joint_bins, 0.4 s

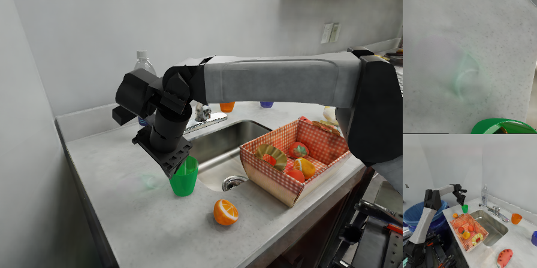R joints 36 139 133 -59 18 15, 452 282 76, 50 -1 -86, 26 -95 16, 6. Camera 87 469 418, 69 -51 -50, -59 -81 1

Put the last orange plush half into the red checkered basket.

128 129 129 127 128 128 0
